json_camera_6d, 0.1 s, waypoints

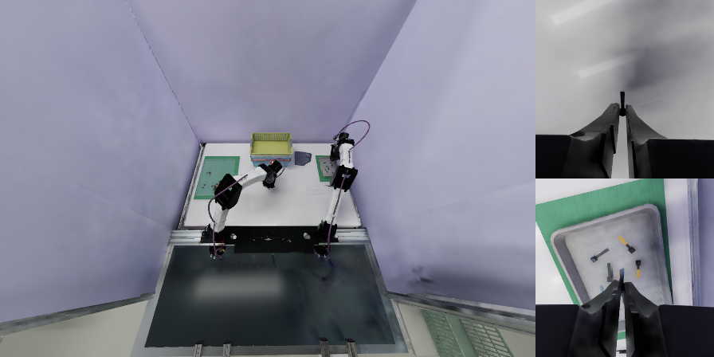R 481 -143 1121, 11 13 99, 97 19 -13, 6. L 13 57 1027, 11 23 97, 95 25 -17, 6. Camera 954, 1 -52 -85
{"right": {"position": [0.481, -0.143, 1.121], "rotation": [0.200, -0.974, 0.103, 0.973, 0.186, -0.133], "gripper": 0.006}, "left": {"position": [0.013, 0.057, 1.027], "rotation": [0.279, -0.941, 0.194, 0.954, 0.248, -0.168], "gripper": 0.006}}

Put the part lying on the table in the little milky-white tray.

{"right": {"position": [0.477, -0.138, 1.140], "rotation": [0.190, -0.975, 0.115, 0.979, 0.179, -0.098], "gripper": 0.000}, "left": {"position": [0.015, 0.061, 1.036], "rotation": [0.275, -0.942, 0.191, 0.958, 0.252, -0.136], "gripper": 0.001}}
